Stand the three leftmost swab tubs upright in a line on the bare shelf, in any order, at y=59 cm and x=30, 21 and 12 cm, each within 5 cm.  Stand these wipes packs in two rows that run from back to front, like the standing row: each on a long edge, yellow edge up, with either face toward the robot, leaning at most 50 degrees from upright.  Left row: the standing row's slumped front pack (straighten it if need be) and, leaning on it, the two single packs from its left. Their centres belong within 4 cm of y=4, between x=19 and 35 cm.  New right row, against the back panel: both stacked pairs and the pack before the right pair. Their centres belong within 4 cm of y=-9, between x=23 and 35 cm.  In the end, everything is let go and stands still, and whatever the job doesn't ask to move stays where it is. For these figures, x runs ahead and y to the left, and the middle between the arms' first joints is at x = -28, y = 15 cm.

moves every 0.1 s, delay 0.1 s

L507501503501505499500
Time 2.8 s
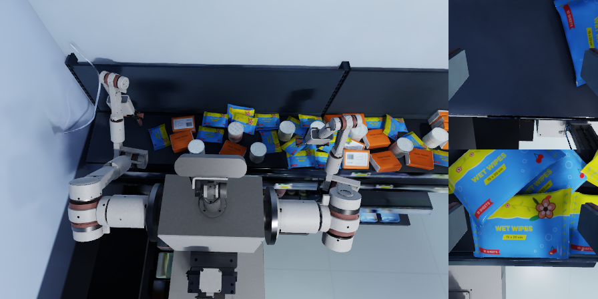C562 R596771398501597525600500498079e616772352 L393766423500600502600500500079e391760378

L513503505502510497500
L527504508504519494500
L539505510505528492500
L546505508506531491500
L549504505506533490500
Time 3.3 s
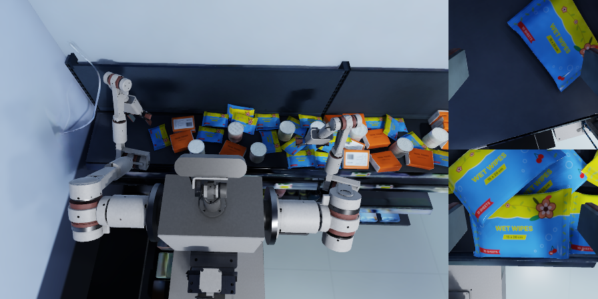C562 R596771398501597525600500498079e616772352 L407768428513599507593490465079e393761377

L549503499506533490500
L548501495506533490500
L546500490506533491500
L544499487507533491500
L542499482507533490500
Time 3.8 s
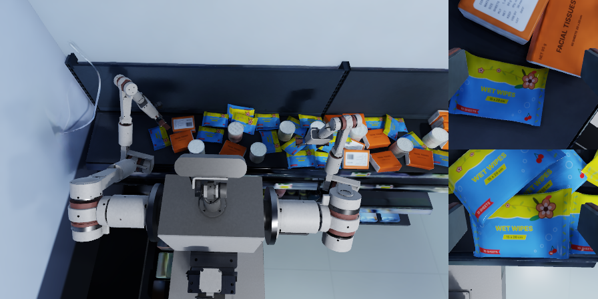C562 R596771398501597525600500498079e616772352 L434768426535593502549484414079e398764375

L539498478506533490500e512505495
L534498474506533490500e510504496
L531497472506533490500
L525498471506532491500
L520498471506530492500
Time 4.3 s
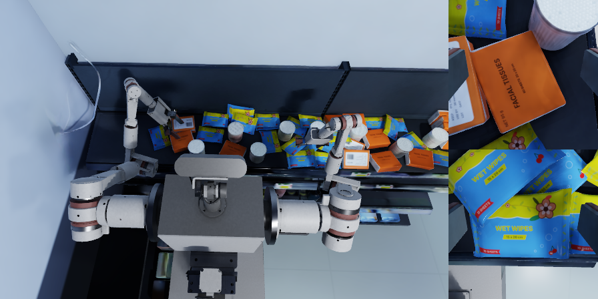C562 R596771398501597525600500498079e616772352 L453766413550585485483493402079e401766373

L512500479504521494500
L506500487502512497500
L502501493501506499500
L500501497
hold
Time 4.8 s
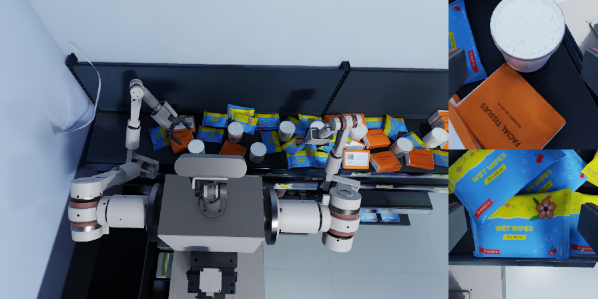C562 R596771398501597525600500498079e616772352 L458766405551582475455501411079e402767372

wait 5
L504507497
L507514496
L511523493
L516530490
L517530489
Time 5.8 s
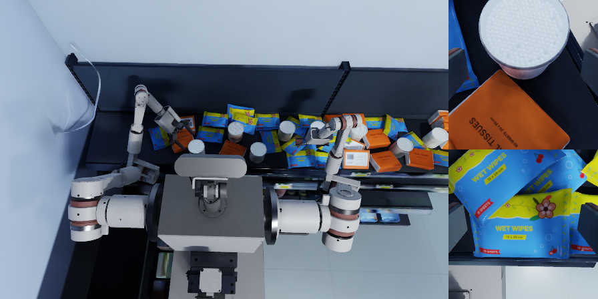C562 R596771398501597525600500498079e616772352 L462774402551582474455500411079e402771368

L516527490
L513522492e495510487
L510518494e493507491
L508515495
L507513495
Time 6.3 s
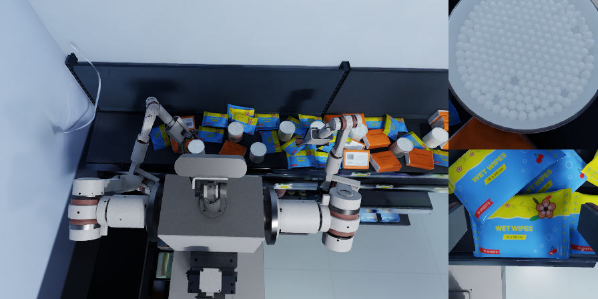C562 R596771398501597525600500498079e616772352 L470785398552582474454501411079e402777360

L504507497499500500478
L501502499499500500478
L500500500500500500481
L500500500500500500481
L500500500500499500481
L500494500
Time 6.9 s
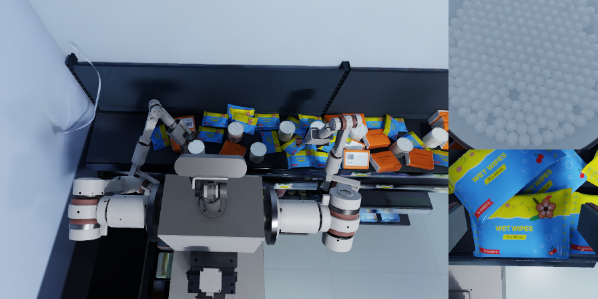C562 R596771398501597525600500498079e616772352 L471788397552582474454500411076e402778359

L500489500
L500488501
L500487501e496493509
L500492500e495496507
hold
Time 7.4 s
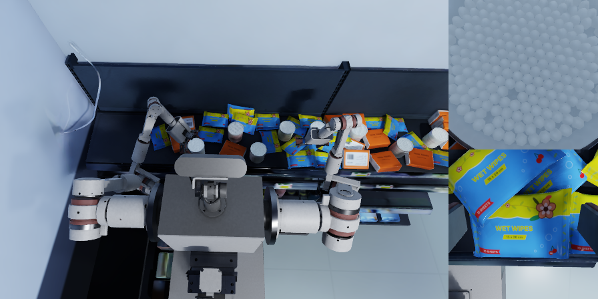C562 R596771398501597525600500498079e616772352 L471783397551582474455500411076e403777361

hold
hold
L500490501
L500481502
L496474518500487500490
L492470533500474500490
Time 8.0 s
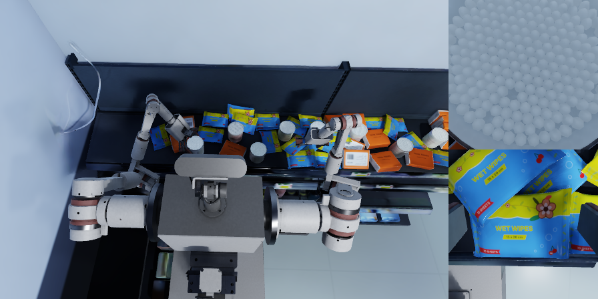C562 R596771398501597525600500498079e616772352 L471778399552582476459499409076e402775364

L482482543501467500490
L474495549501464500490e486505494
L465500549501464500490e485506492
L457502548500464500490
L452502543500465500490
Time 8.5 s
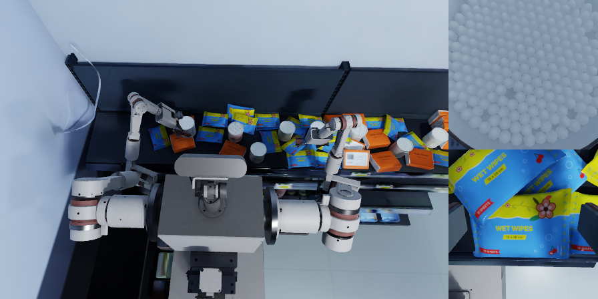C562 R596771398501597525600500498079e616772352 L458771424556582513523499403076e400775364

L449503539500467500490
L447505535500468500490
L445505532500468500490
L442506526500468500490
L440508522500468500490e505506491
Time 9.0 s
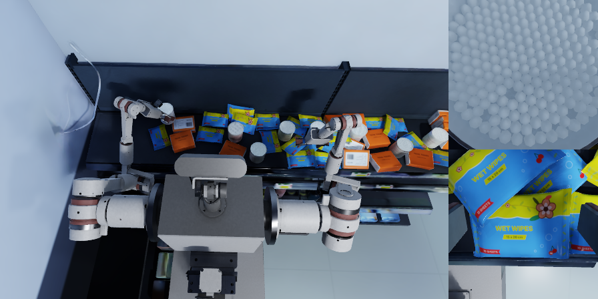C562 R596771398501597525600500498079e616772352 L430773446536582544578499437076e396778359

L438508516500469500490e507506491
L438508510500469500490
L441508504500471500490
L443508499500473500490
L463520498500482500490
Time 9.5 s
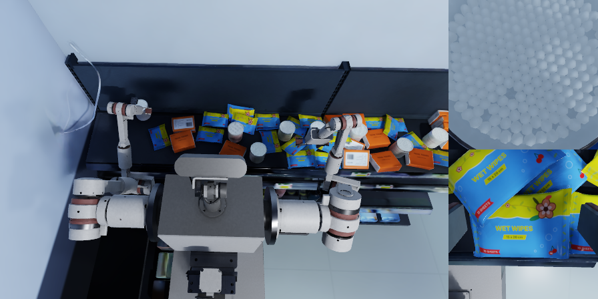C562 R596771398501597525600500498079e616772352 L395777453505582557600500492076e397781354

L483531498500492500490
L494527497499497500490
L499517498e508506489
L500507499e508502495
hold
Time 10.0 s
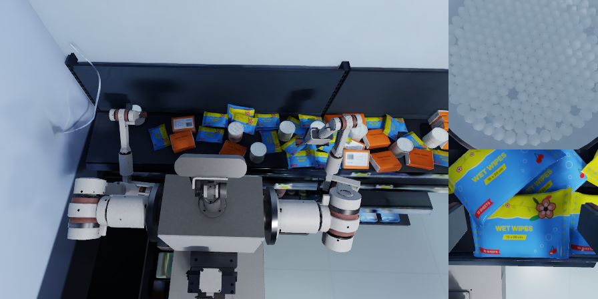C562 R596771398501597525600500498079e616772352 L387788453497582558600500505076e398785347

hold
hold
L500501500500500500514
hold
hold
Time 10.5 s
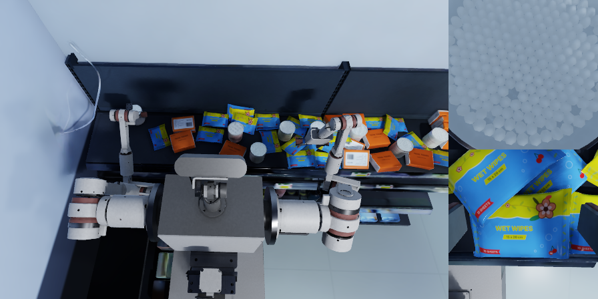C562 R596771398501597525600500498079e616772352 L388788453497582558600500505077e399785347

hold
hold
hold
L500492495498500500500
L501485490496500500500
L501478488495500500500
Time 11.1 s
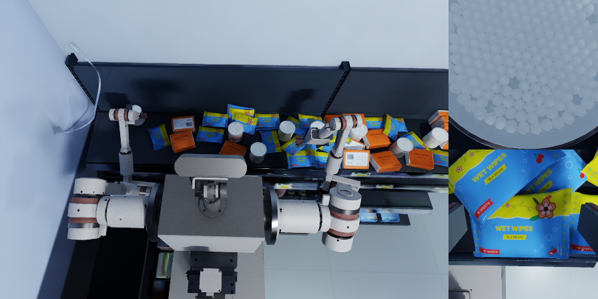C562 R596771398501597525600500498079e616772352 L387787451497584555600500505077e399783349

L501474486494500499500
L501464491494500499500
L501457494494500500500
L501463498496500500500
L500472501497500499500e505478526
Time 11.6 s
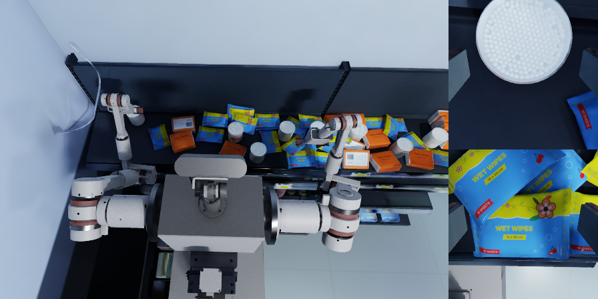C562 R596771398501597525600500498079e616772352 L388770445498590544600500505077e399773365

L500485501e506488514
L500495502
hold
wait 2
L510500500501503500500
L520500500501505500500
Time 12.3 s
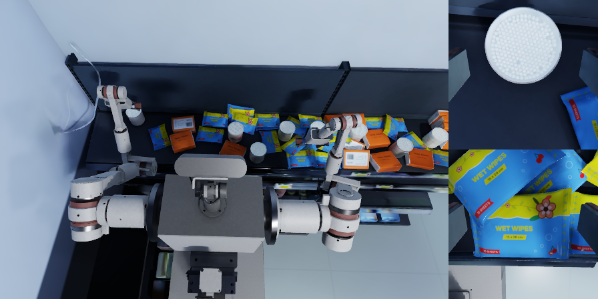C562 R596771398501597525600500498079e616772352 L388765445499591542600500504077e401768371

L539501499502509500500
L555502498502514499500
L562503496502516499500
L565502495503516499500
L566502493502516498500
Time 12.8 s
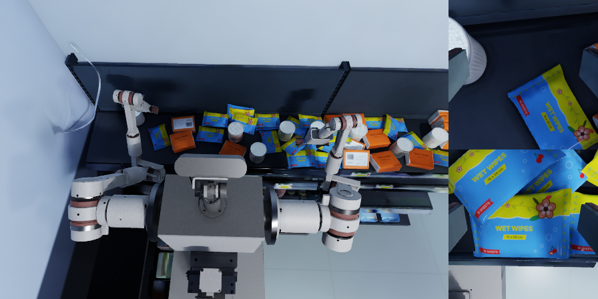C562 R596771398501597525600500498079e616772352 L413766443509589544598499483077e410771367

L565502492502516498500e509505493
L564501490503515499500e502506494
L563502488503516500500
L564501487502516499500
L564501486502516499500e504501499
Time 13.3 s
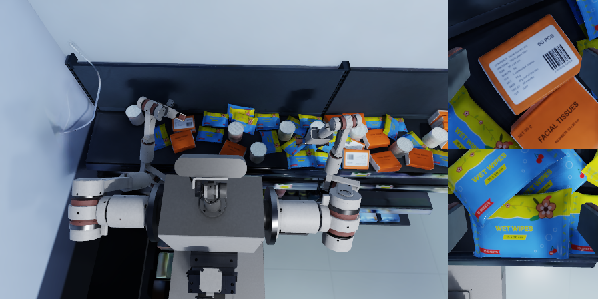C562 R596771398501597525600500498079e616772352 L449766437524586544589498454077e417773363

L564501485502516499500e496500502
L561502483503516500500
L562502482503516499500
L562502480502516499500e501496506
L559501479502515499500e494493512
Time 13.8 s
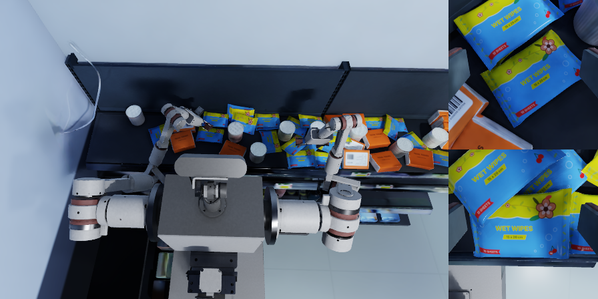C562 R596771398501597525600500498079e616772352 L484767427540584538570499429077e422773362

L555501481503515500500
L539501485502511500500
L525500490501506499500e493493511
L512500495e488494511
hold
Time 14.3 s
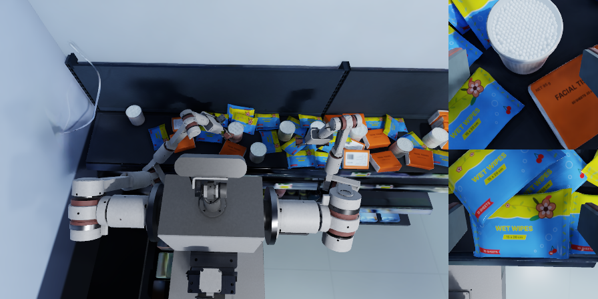C562 R596771398501597525600500498079e616772352 L506767418548582532555500416077e421770366

hold
hold
L503507503
L506514506
L510523509499501500500e488500503
L513529512e486500504
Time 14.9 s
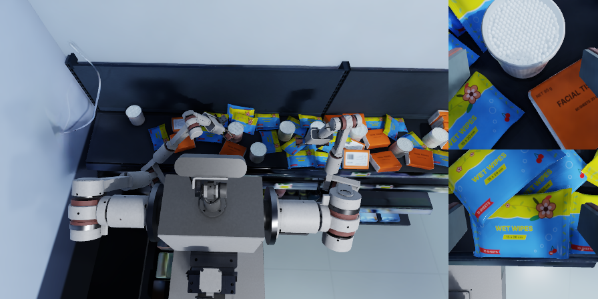C562 R596771398501597525600500498079e616772352 L508771420549582532554500416077e419771366

L511529513
L513527510
L511522507
L509517505
L507515505e497498503
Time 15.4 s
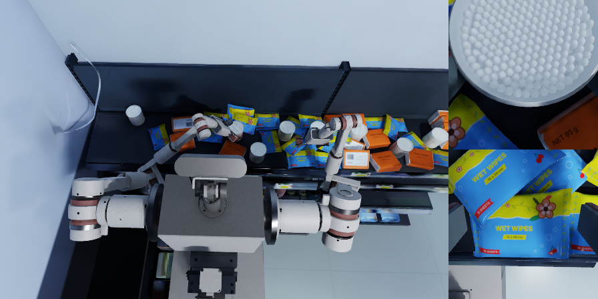C562 R596771398501597525600500498079e616772352 L515785425548582531554500416077e416772366

L506513504e496498504
L503506503500500501479
L501501501500500500479
L500500500500500500485
L499501500500500500485
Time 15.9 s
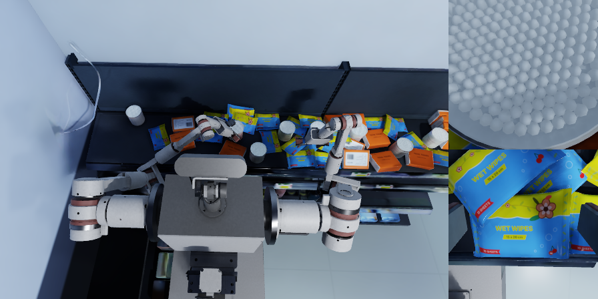C562 R596771398501597525600500498079e616772352 L517789427548582531554500416072e416772367

L500500500500500500485
L500494500
L500488500
L500487500
L500487501
L501492501
L501498500
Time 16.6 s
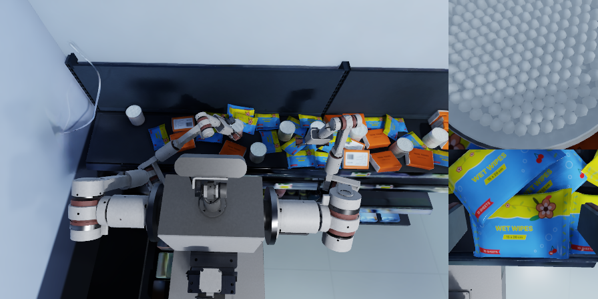C562 R596771398501597525600500498079e616772352 L517784427547582531554501416072e417770368

hold
hold
L499491501
L498481501500499500490
L484473513500488500490
L468470524500479500490
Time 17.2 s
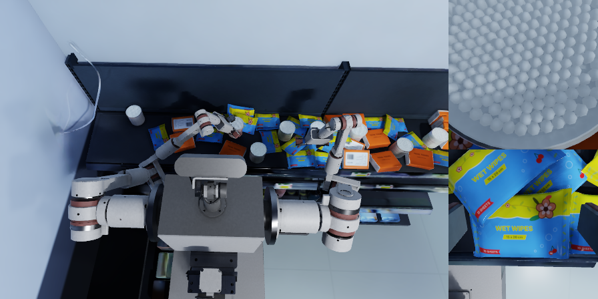C562 R596771398501597525600500498079e616772352 L515779428546583533558500418072e418768370

L455482527501474499490e489495508
L445495527501469499490e483501503
L438501522500469501490
L438501517500470500490
L438501511500472500490
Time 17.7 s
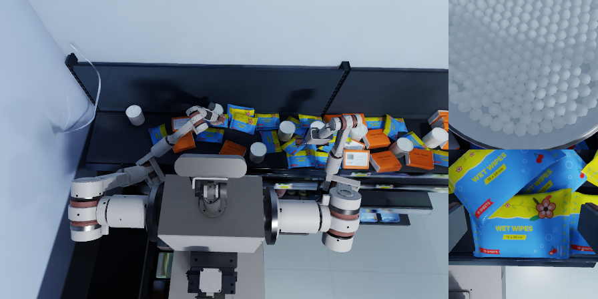C562 R596771398501597525600500498079e616772352 L488772442523582552592500461072e414767372

L437502506500473500490
L436503501500475500490
L436504498500476500490e480506496
L436504496500477500490e478506495
L436504494500479501490
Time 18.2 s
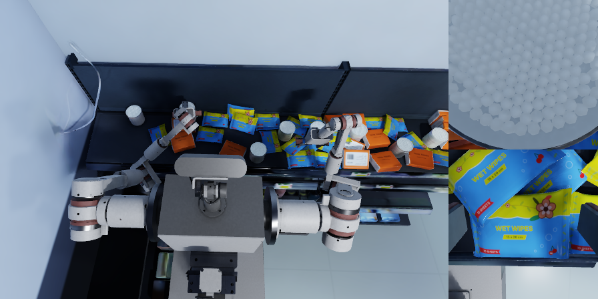C562 R596771398501597525600500498079e616772352 L453773445495582556599499510072e407771369

L437506491500480500490
L437506489500480500490
L436506486500479500490
L437506484500479500490
L438506481500479501490
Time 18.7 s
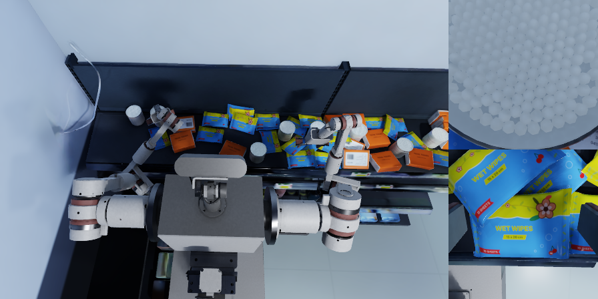C562 R596771398501597525600500498079e616772352 L418776440473582550587499549072e396775364

L439506478500479501490
L443507476500480500490e489509484
L446507476500480500490e492509484
L466519484499487500490
L484530492500494500490
